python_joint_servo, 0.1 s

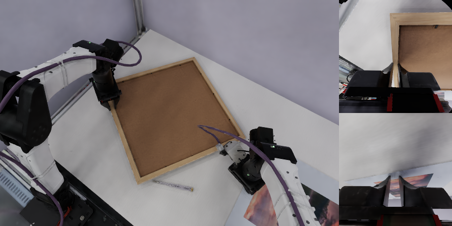R joints 24 128 99 -61 1 -48, 377 -163 14, -1 -1 -100, 95 -30 0, 26. L joints 13 111 85 -63 -8 -45, 334 385 62, -2 14 -99, 85 -52 -9, 15. Camera 137 -6 756, 37 26 -89, 57 -82 0
right.servo_j([0.416, 2.233, 1.726, -1.065, 0.017, -0.835])
right.gripper.move(0.026)
left.servo_j([0.226, 1.942, 1.491, -1.101, -0.144, -0.783])
left.gripper.move(0.015)

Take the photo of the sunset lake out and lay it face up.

right.servo_j([0.438, 2.257, 1.740, -1.038, -0.030, -0.822])
right.gripper.move(0.027)
left.servo_j([0.227, 1.968, 1.508, -1.042, -0.161, -0.727])
left.gripper.move(0.000)
